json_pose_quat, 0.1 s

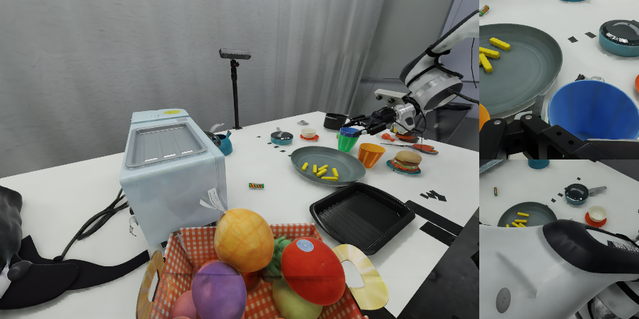R 639 -265 95, 58 70 -42, 77 -63 0, 86. Camera 404 517 361, 68 -53 -51, -63 -78 -2
{"arm": {"position": [0.639, -0.265, 0.095], "rotation": [0.230, -0.761, -0.360, -0.488], "gripper": 0.086}}

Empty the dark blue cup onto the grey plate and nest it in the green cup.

{"arm": {"position": [0.630, -0.274, 0.102]}}
